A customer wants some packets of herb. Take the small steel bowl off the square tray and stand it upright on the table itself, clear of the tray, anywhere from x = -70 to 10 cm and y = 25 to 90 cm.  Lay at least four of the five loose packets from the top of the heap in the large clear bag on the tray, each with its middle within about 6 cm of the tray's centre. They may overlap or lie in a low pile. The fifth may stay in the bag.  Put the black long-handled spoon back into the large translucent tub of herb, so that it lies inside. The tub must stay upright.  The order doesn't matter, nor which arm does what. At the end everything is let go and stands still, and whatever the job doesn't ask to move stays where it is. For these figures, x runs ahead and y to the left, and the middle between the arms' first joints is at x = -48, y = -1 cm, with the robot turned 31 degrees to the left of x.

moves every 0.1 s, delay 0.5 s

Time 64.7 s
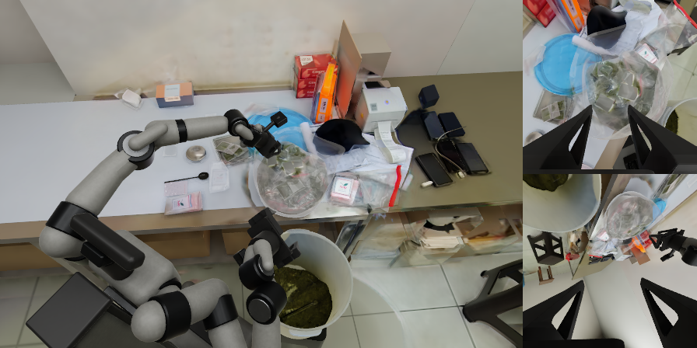C554 R515690342544560567442463572089e496721247 L512724435546583532557500418056e421662383

L499509497
L498507498499500502500e506501495
L498509498498500503500e507501494
L499508498498501502500
L499508497498501502500
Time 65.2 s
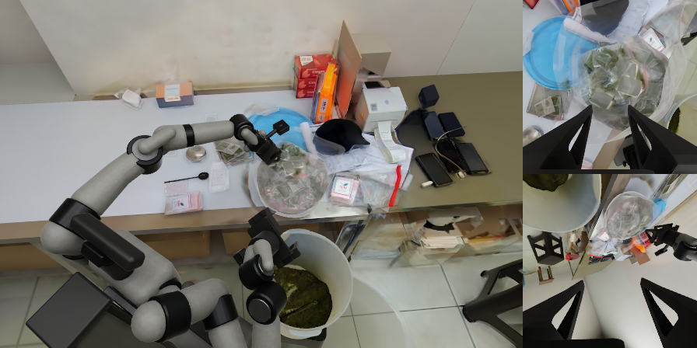C554 R515690342544560567442463572089e496721247 L511731434540587528557500418056e425665382

L498510497498500503500
L498508497498500503500
L499505497
L499502498
hold
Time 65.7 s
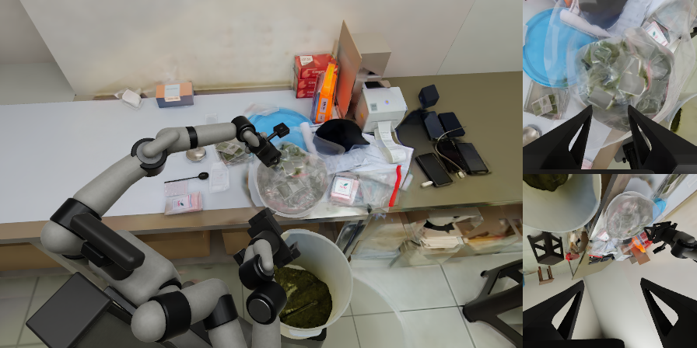C554 R515690342544560567442463572089e496721247 L511734434538588527557500418056e427667381

hold
hold
hold
hold
L497501500
L494501499
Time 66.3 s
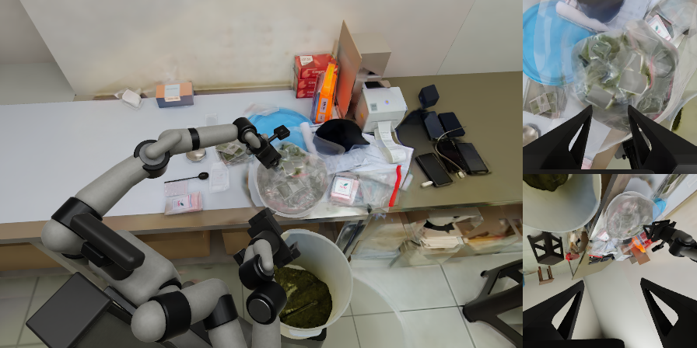C554 R515690342544560567442463572089e496721247 L510736433536590526557501418056e428668381

L491500499
L488498505
L487499506
L487500506
L488501506
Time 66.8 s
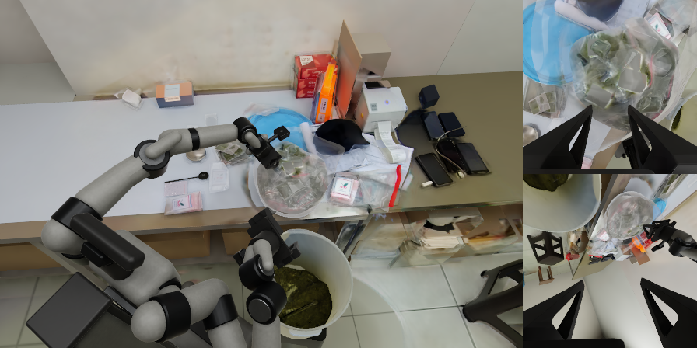C554 R515690342544560567442463572089e496721247 L510737431536590523556499417056e427667382

L488502506
L487503506
L486503506
L485503506
L487503507
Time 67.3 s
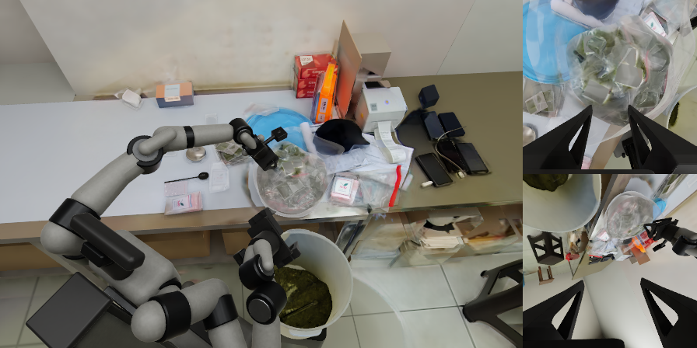C554 R515690342544560567442463572089e496721247 L508736431538590523555498417056e424665383

L489503507
L491503507
L491503506
L491503506
L491503506
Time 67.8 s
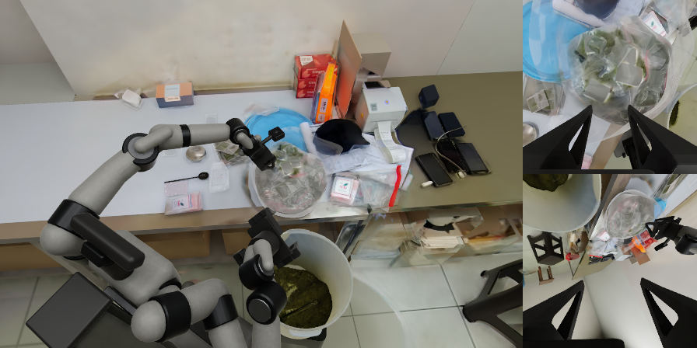C554 R515690342544560567442463572089e496721247 L506735430538589523555498417056e421664384

L493503505
L495503503
L497503502
L498503501
L498502501
L498502501
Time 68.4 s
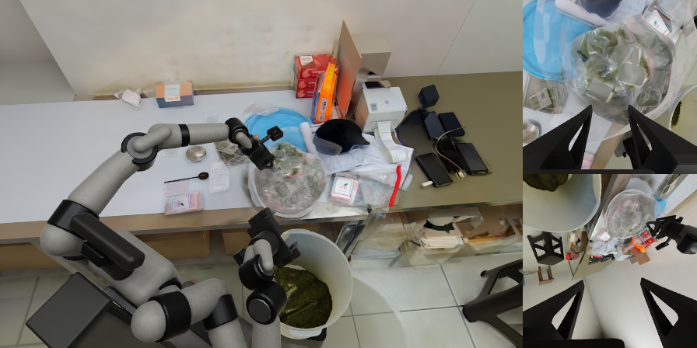C554 R515690342544560567442463572089e496721247 L505735432537589525556500417056e421664384

L499502500
L499502500
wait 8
L504501504502499497508
L509500507504498495508
L517498513506497492505
L524496517508496489500
L531496520510495486500
L537496518511496485500
L529495508507498489500
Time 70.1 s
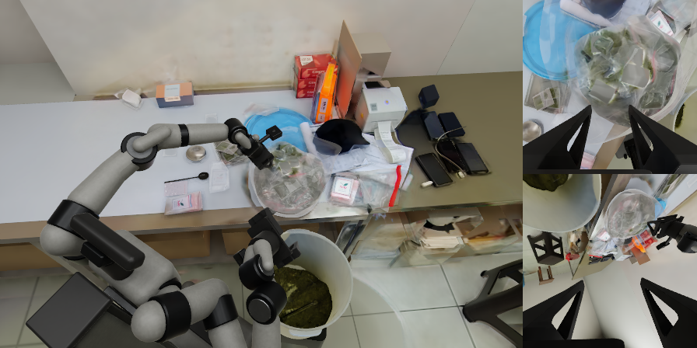C554 R515690342544560567442463572089e496721247 L505736434538588528558501418061e421665384

L529498507507498490500
L533498513509497488500
L536505512508498487500
L533506506506499489500
L526504503504500491500
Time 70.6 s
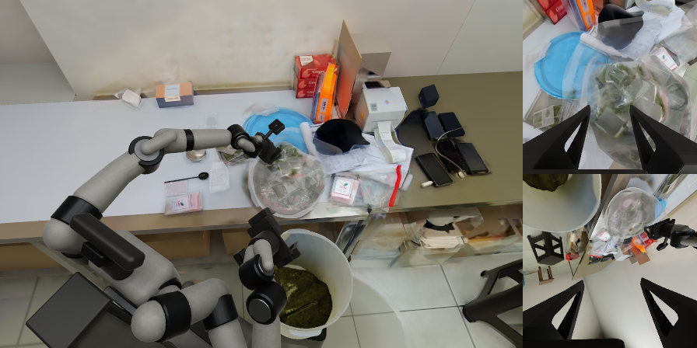C554 R515690342544560567442463572089e496721247 L514737445549575544565502424062e424671385

L521507500502501493500
L517506500501500494500
L515500500501500494500
L514500496500501495500
L511502495500502496500
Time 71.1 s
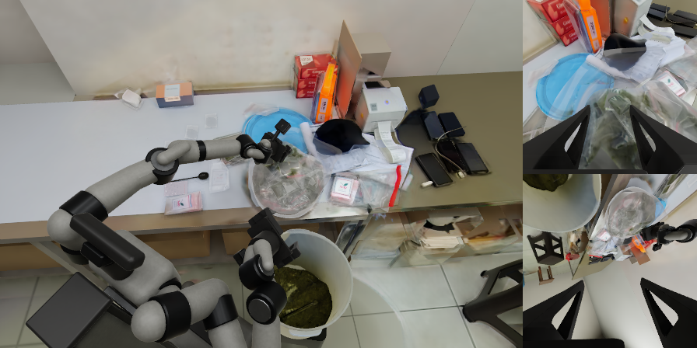C554 R515690342544560567442463572089e496721247 L524740453555560557570503429062e432680383

L511503494499502497500
L510504494499502497500e507504492
L509506493498502498500
L509508492498502498500
L508507492498502499500
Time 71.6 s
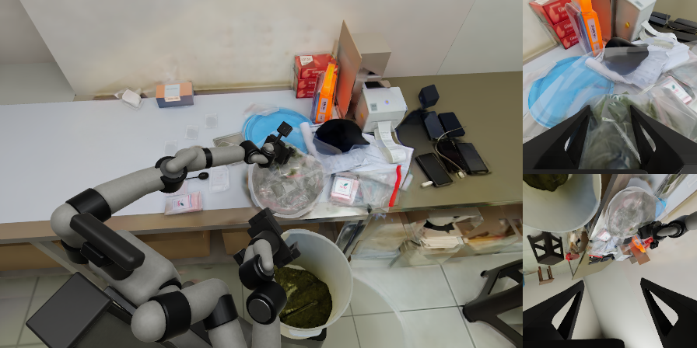C554 R515690342544560567442463572089e496721247 L526744455557556560572502431062e436685381

L507507491497503499500
L507506491497503499500
L507506490497503499500
L507506490497502499500
L507506490497502499500
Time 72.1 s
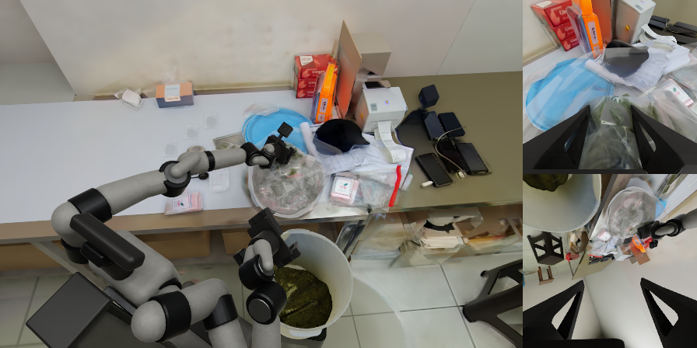C554 R515690342544560567442463572089e496721247 L527745456557554561572502431062e438687379

L507505490497502499500
L506506491497502499500
L506506491497502499500
L507506491497502499500
L507506490497502499500
L506506490497502499500
L506506490497502499500
L507505490497503499500
L508505490497503499500
L507505490497502499500
L504505493497502499500
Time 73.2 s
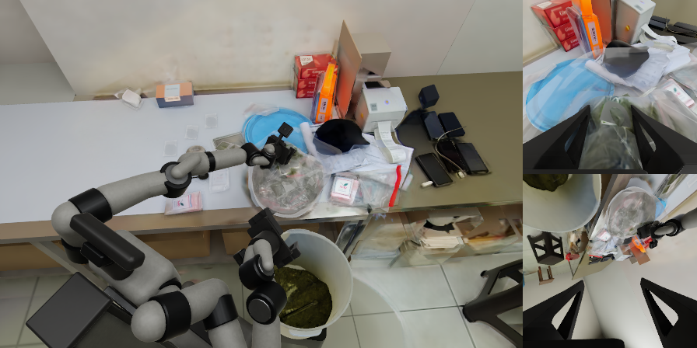C554 R515690342544560567442463572089e496721247 L528745456557554561572502431062e439687378

L501505497497502499500
L501505497497502499500
L499505498497502499500
L497505497497501499500
L495505496
L494505496
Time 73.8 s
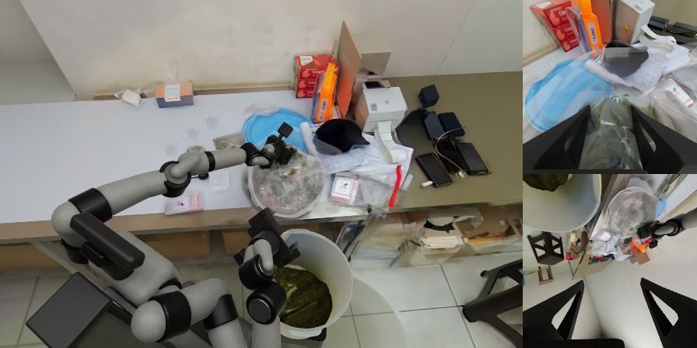C554 R515690342544560567442463572089e496721247 L528745456558554561571502430062e438687379

L494505496
L495504497
L497502499
L498499499
L499496500
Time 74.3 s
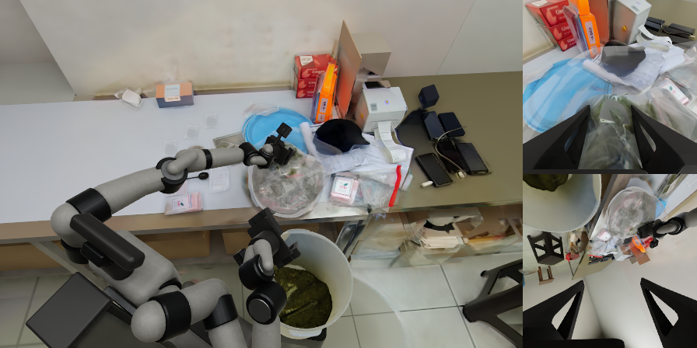C554 R515690342544560567442463572089e496721247 L527745455560554559570500429062e435686381

L499491500
L500486499
L501481499
L503477500
L504480500
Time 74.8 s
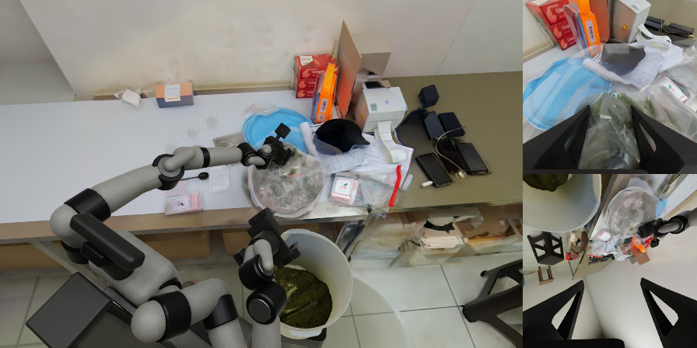C554 R515690342544560567442463572089e496721247 L526745454560555558570499429062e433684383

L505484500
L505489500
L505489500
L506489500
L506489500
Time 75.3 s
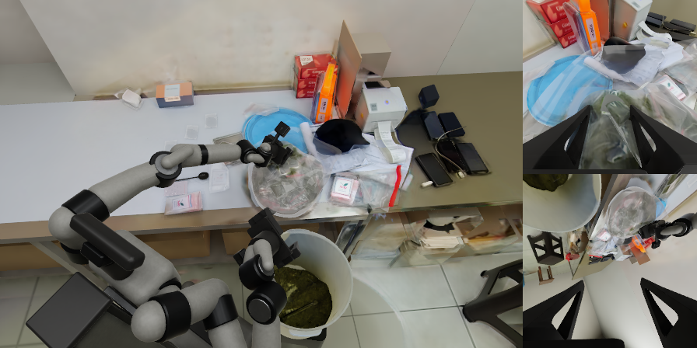C554 R515690342544560567442463572089e496721247 L524741454558557558570500429062e432682383

L505491499
L504494498
L504497498
L502499498
L502500499
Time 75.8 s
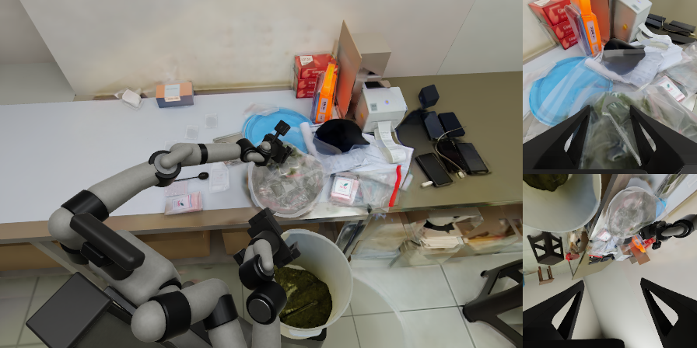C554 R515690342544560567442463572089e496721247 L525740454558557558571500429062e432681383

L501501499
L501501499
hold
hold
L502501498500502501500
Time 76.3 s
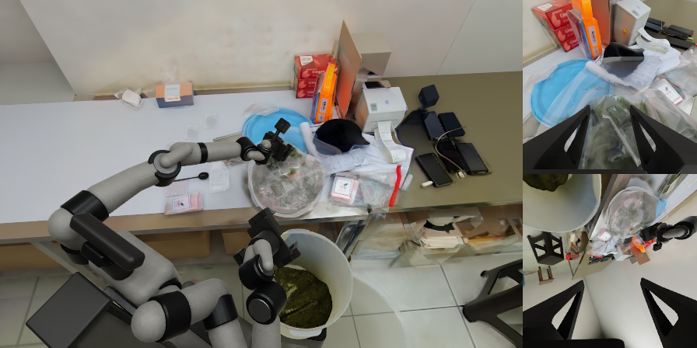C554 R515690342544560567442463572089e496721247 L525739455559556559571500429062e432680383

L504502497
L505503496500503501500
L507505495499504501500
L507506495499505502500
L507506495499505502500
L506505494499504501500
L505505494499503501500
L505505496499503501500
L505505496499503501500
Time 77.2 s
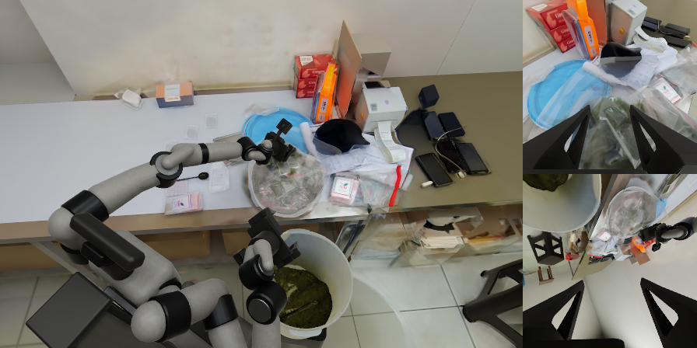C554 R515690342544560567442463572089e496721247 L527739454560557556568500427062e433681382

L504504496
L504504495499503501500
L504503496499503501500
L503503497
L502502498
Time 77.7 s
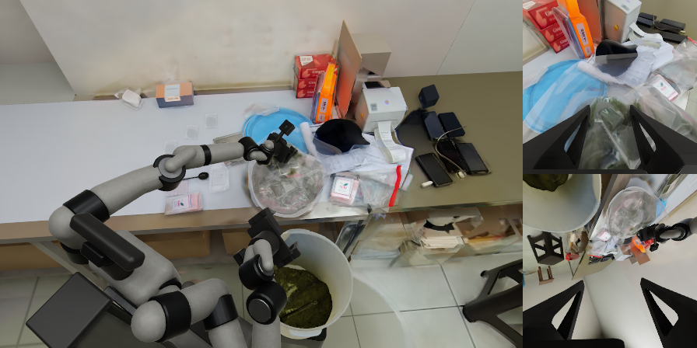C554 R515690342544560567442463572089e496721247 L529741453562558553564500423062e436682380

L501503497
L500502498
hold
hold
hold
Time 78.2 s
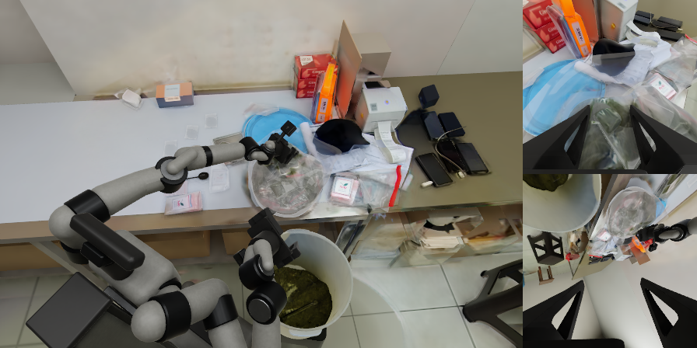C554 R515690342544560567442463572089e496721247 L530741452563558551563500422062e437683379

hold
L499503501
L499505501
L499507501
L499508502
L500507501
L501507498
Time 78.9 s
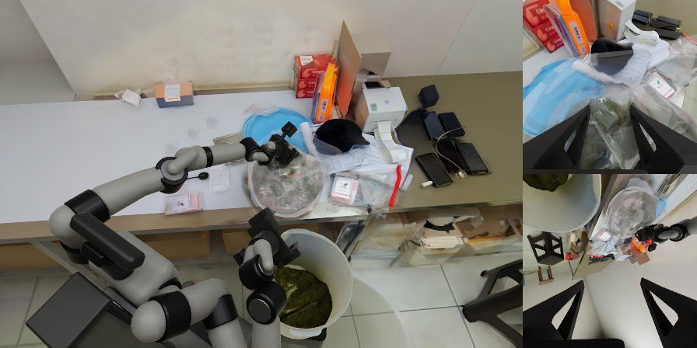C554 R515690342544560567442463572089e496721247 L531742451563559550562500422062e437683379

L502505498
L502504500
L501504499
L501504498
L501503499
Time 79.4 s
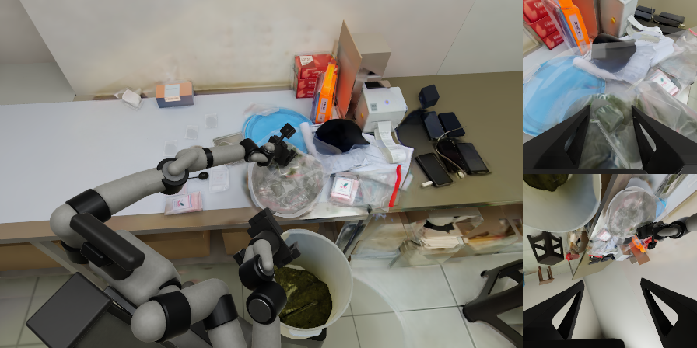C554 R515690342544560567442463572089e496721247 L529745452563560550562500422062e437685379

L500502499
L501502499
hold
hold
hold
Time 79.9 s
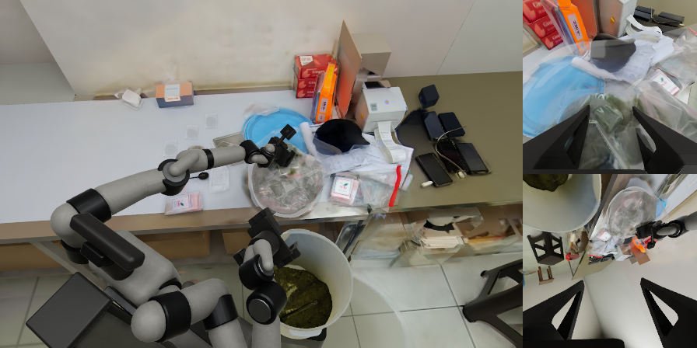C554 R515690342544560567442463572089e496721247 L530746452563559550562500422062e437686379

hold
L500502499500500500494
L500502499500500500494
L499502500500499500464
L500502499500500500468
L500503498500500500475
L500502498500500500478
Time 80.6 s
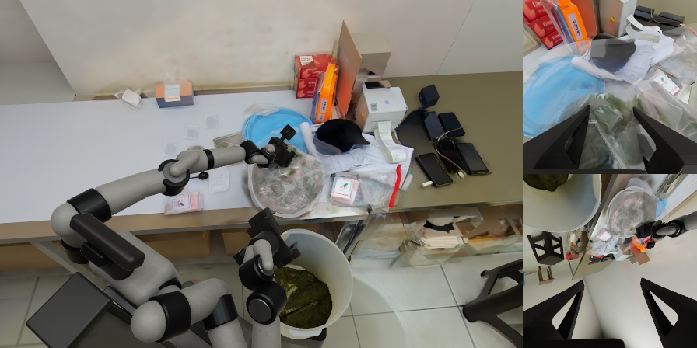C554 R515690342544560567442463572089e496721247 L530746452563559551562500422061e438686379

L500502499500500500478
L500502499499500500478
hold
hold
hold
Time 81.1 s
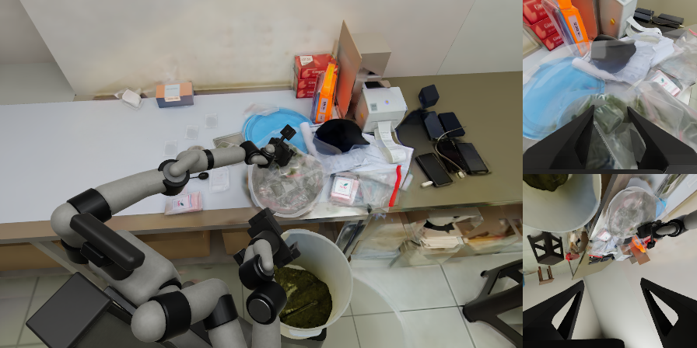C554 R515690342544560567442463572089e496721247 L530746452563558551562501422047e437686379

hold
L499495499
L499489499
L498483499
L498477500
L494469500501499501490
L489461503502497502490
L485454506502496502490
L485453505502497501490
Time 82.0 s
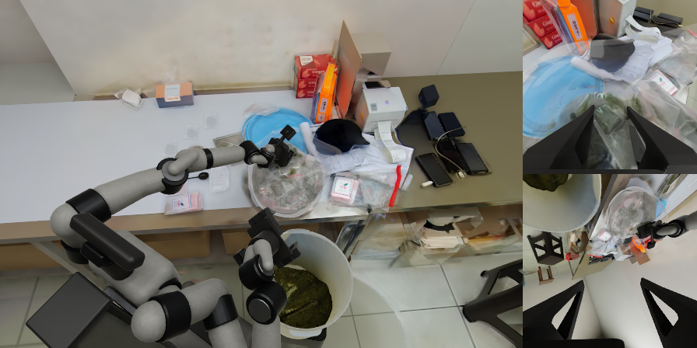C554 R515690342544560567442463572089e496721247 L530745450563560549562499422047e436683380

L486453502501497501490
L487453502501496501490
L492465504502497500490e489484502
L496478506503498499490e493493503
L496491508
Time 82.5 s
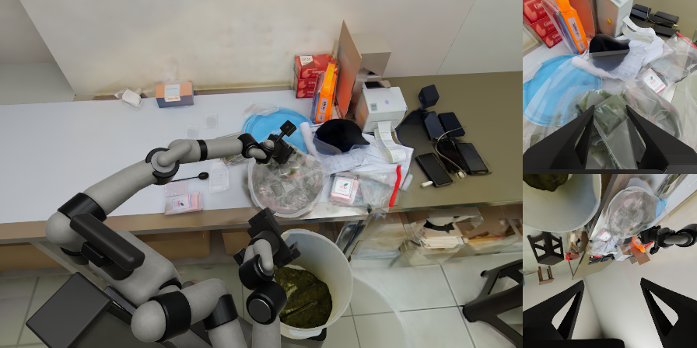C554 R515690342544560567442463572089e496721247 L527734445561564547562499422047e431674382

L496493508
L497491508
L497491507
L498492507
L498493505
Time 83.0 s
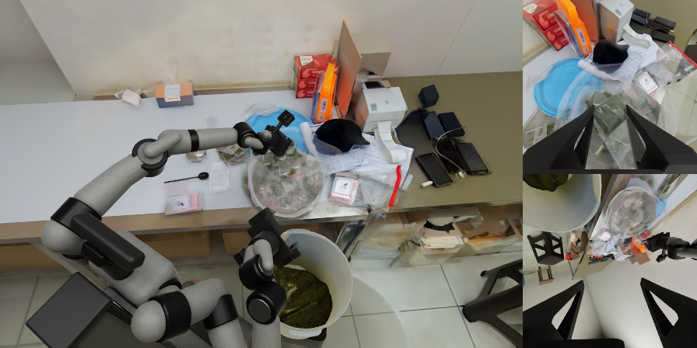C554 R515690342544560567442463572089e496721247 L524724444559565548564498423047e427667382

L500497502
L500498501
hold
hold
L489498507
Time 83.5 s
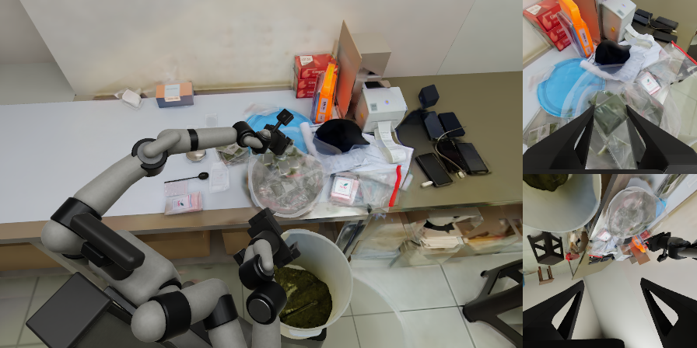C554 R515690342544560567442463572089e496721247 L523722445558565549565500424047e426667382

L477496516500498500490
L469493524501497499490
L468491525501496498490
L469493521500497498490
L483495511
L482496512e483498508
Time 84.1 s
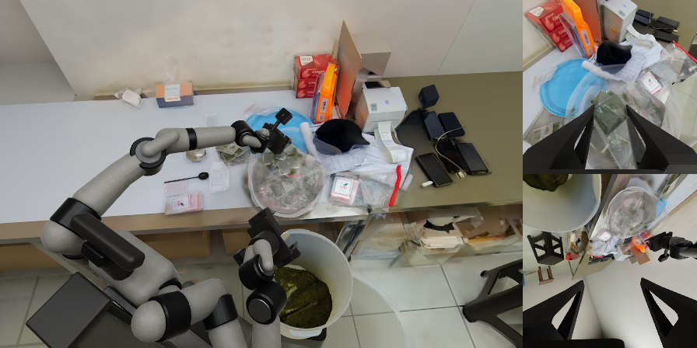C554 R515690342544560567442463572089e496721247 L519722447557565550565501424047e424666383

L478497514499499498490e480498509
L471497520499498498490
L478498517499498498490
L480503515500498498490
L480508514500499498490
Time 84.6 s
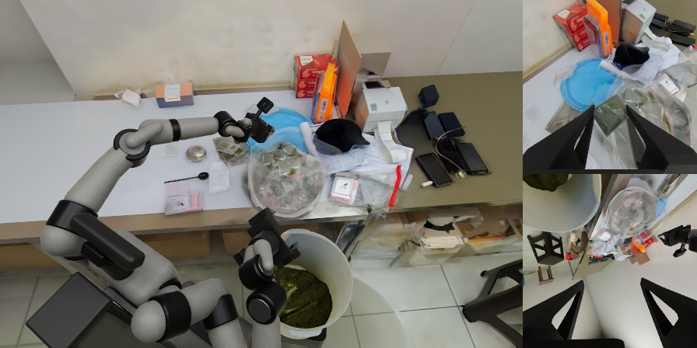C554 R515690342544560567442463572089e496721247 L506719457555563555569503428047e414662387

L474512518500498499490
L479509516
L483514513
L485520513500499498490
L480528516
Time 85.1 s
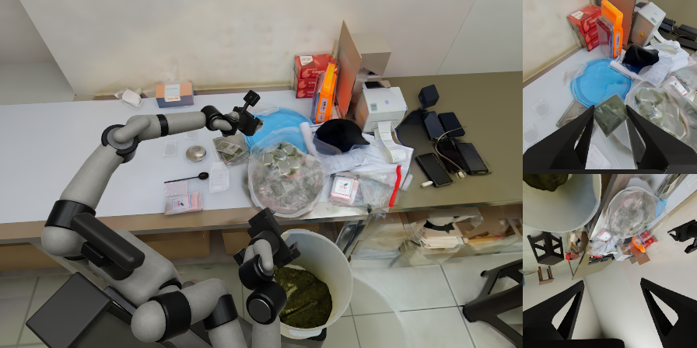C554 R515690342544560567442463572089e496721247 L495719465554562557572501431047e406662390

L484522511499498500490
L488522509
L490523511500498498490
L486532513
L489528508
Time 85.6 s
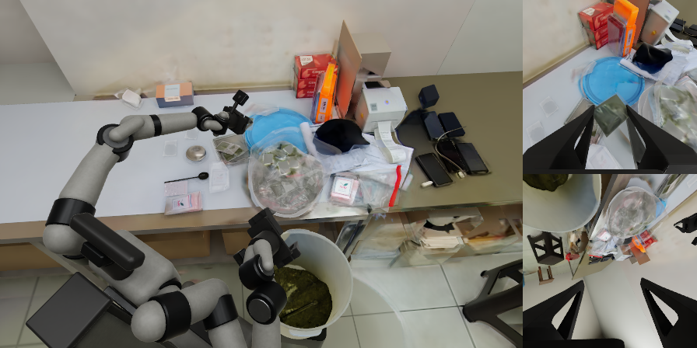C554 R515690342544560567442463572089e496721247 L484727474552561560575501434047e402665392

L491526508500499499490
L493526510501498498490
L491536510
L495530504
L499527502499500499490
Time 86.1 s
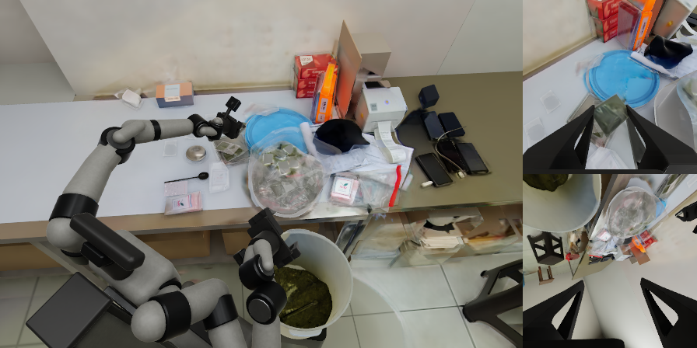C554 R515690342544560567442463572089e496721247 L477739479550561561577501436047e401671395

L499527505
L495536508500499499490
L497529503
L500527502
L501526505500501497490
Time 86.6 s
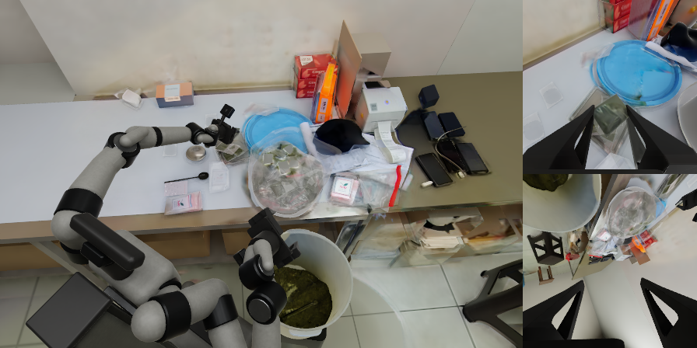C554 R515690342544560567442463572089e496721247 L472751484548560565580501440047e401680398

L498527505
L499528500498500499490
L504522500
L507519500
L506521499
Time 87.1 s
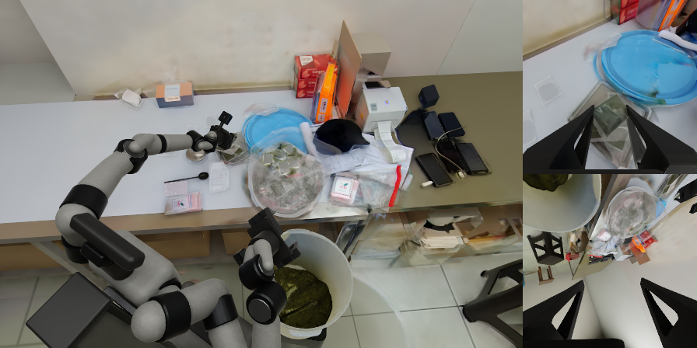C554 R515690342544560567442463572089e496721247 L467764490546558567581502442048e404688399

L507520496
L507516496
L508508496499501498514
L507503497500500498514
L507499498500501498511
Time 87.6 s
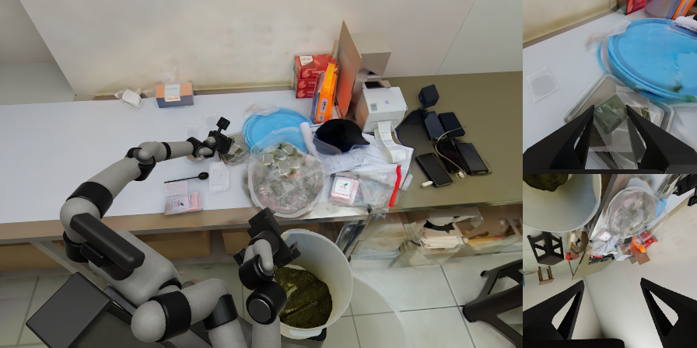C554 R515690342544560567442463572089e496721247 L465775492545559567582502443048e407697399

L506499498
L505500497
L505500498
L504500498
L502487497
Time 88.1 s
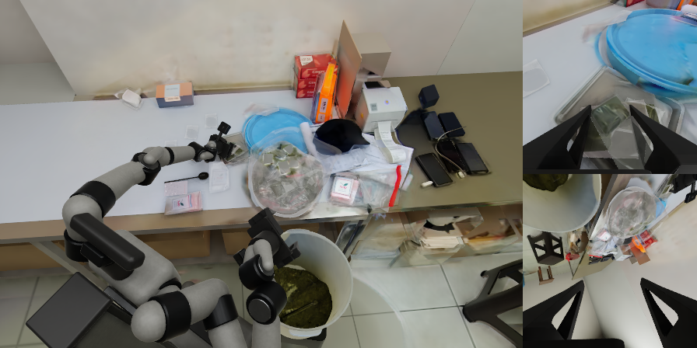C554 R515690342544560567442463572089e496721247 L465779491545559567582502443059e410701398

L499475495
L490466494498502504471
L478465496497502509471
L472476493494504513483
L475486488493507514500
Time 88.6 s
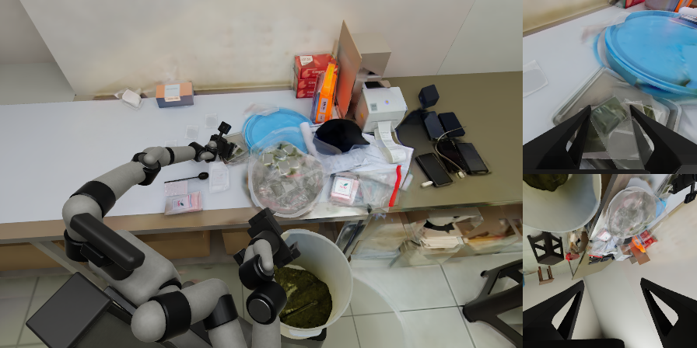C554 R515690342544560567442463572089e496721247 L469778488548559564580499440059e407696398

L477493484491509514500
L478494483491509515500
L478493484491509515500
L479492483492509514500
L478495482492509514500
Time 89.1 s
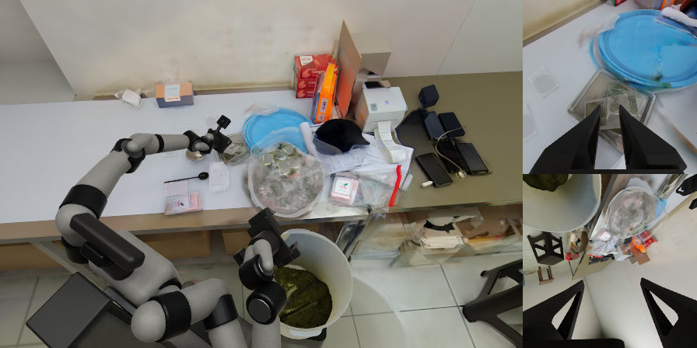C554 R515690342544560567442463572089e496721247 L462766483544570556575505434030e401684399

L478496481491509515500
L477497482491509515500
L479497481491509514500
L479498479491509514500
L478499478491509515500
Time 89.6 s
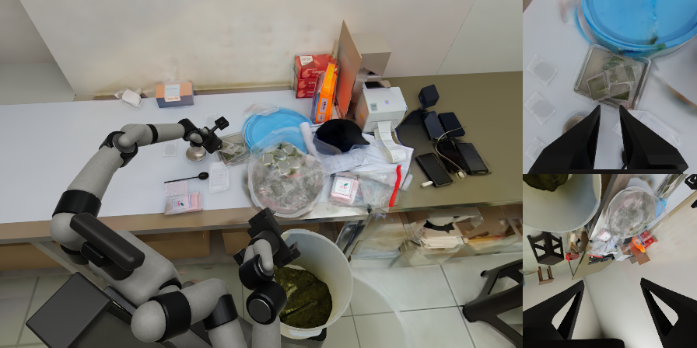C554 R515690342544560567442463572089e496721247 L453765474533587537561510421030e400675396

L478501477491510515500
L479503476491510515500
L478504476491509514500
L479503479492508513500e497497499
L484502485495505510500e495499501
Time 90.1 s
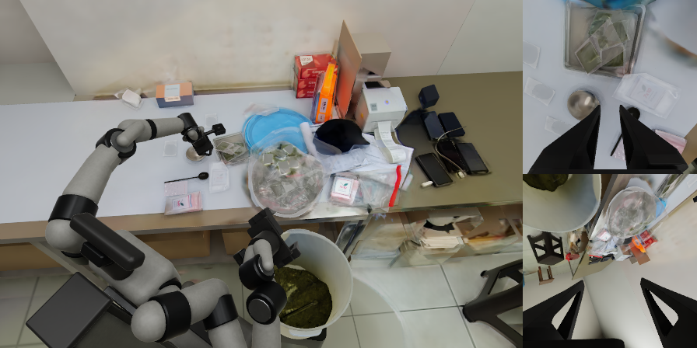C554 R515690342544560567442463572089e496721247 L442764464514597518545510411030e401669393

L487502487495503507500
L482504489495503507500
L483503490496503507500
L488500492497502506500
L491499494498502505500
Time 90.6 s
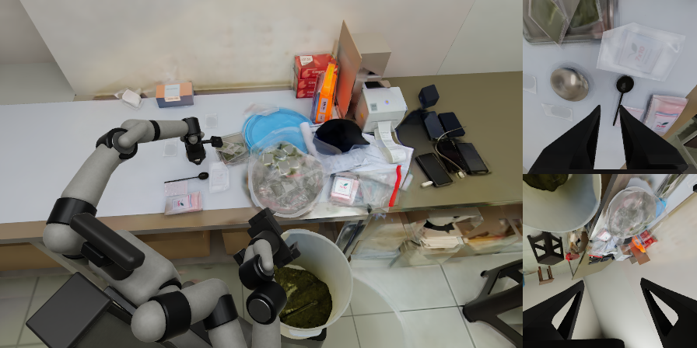C554 R515690342544560567442463572089e496721247 L435765453494600505528506404030e403667392

L493500495498502504500e494501503
L492501494498502504500e493502503
L491502493497501503500
L486503494497500505500
L489501497499500504500
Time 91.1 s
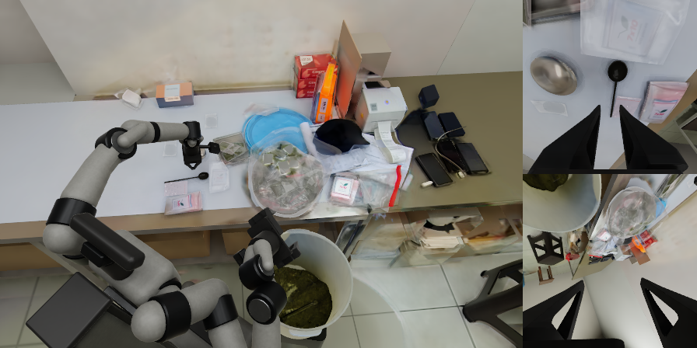C554 R515690342544560567442463572089e496721247 L429767449486599499523502403030e403667392

L493500499
L495501499
L495500500
L495500500
L496500501
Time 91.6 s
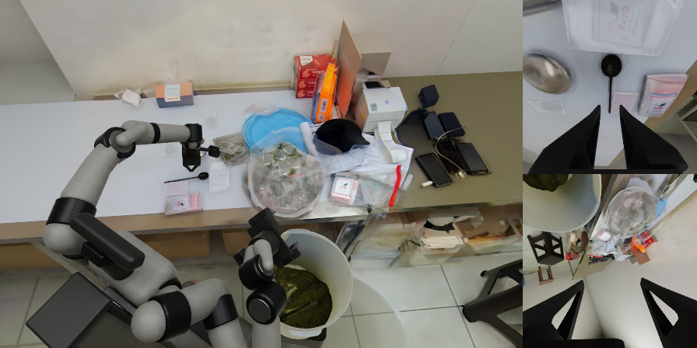C554 R515690342544560567442463572089e496721247 L427767447481598496520500402030e402667392

L498499501
hold
hold
hold
hold
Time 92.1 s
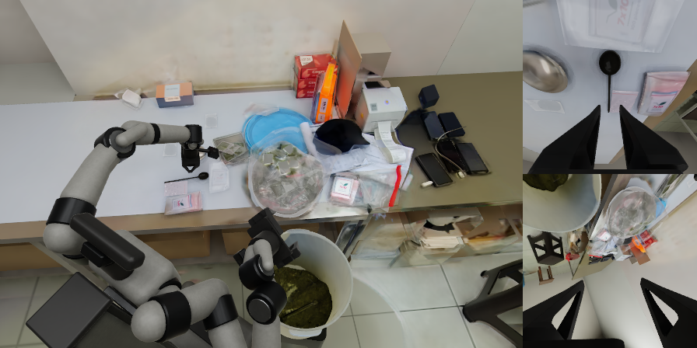C554 R515690342544560567442463572089e496721247 L427767446480598496520500402030e402668392

L500511501500501500493
L501522501500501500493
L501531500499502500495
L506533498499504499500
L506525499500503499500
L506518500
L506514501
L507514501e499512505
L506512499e498510504
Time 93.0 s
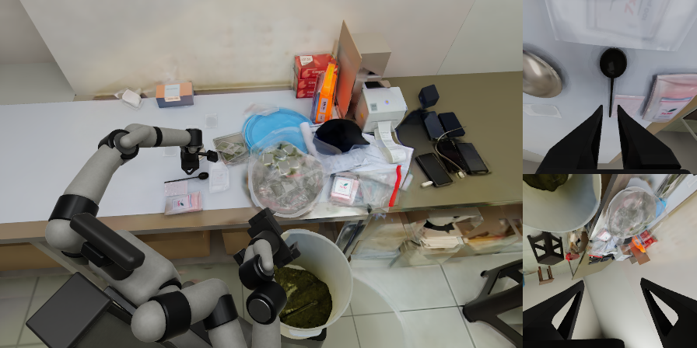C554 R515690342544560567442463572089e496721247 L425776447478598496518500402023e403672394

L502509498
L497505501
L499502501
L500501502500500500478
L500500502500500499478
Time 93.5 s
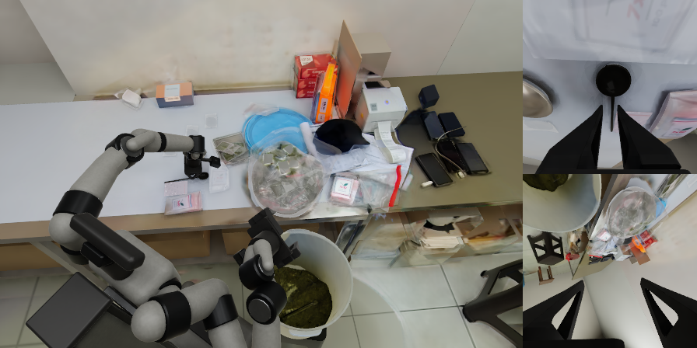C554 R515690342544560567442463572089e496721247 L428783447480598497516500401023e404677396

L500500501500500499490
L501501499
hold
hold
L503491499
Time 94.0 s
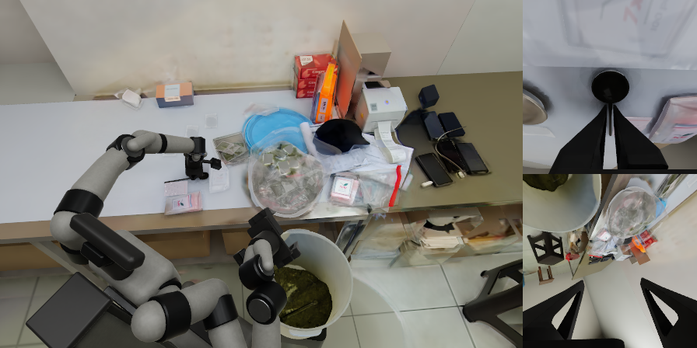C554 R515690342544560567442463572089e496721247 L427784447479598497517501401005e404679396

L505481498
L508468498
L508461497
L509459496
L508459496
L504474497
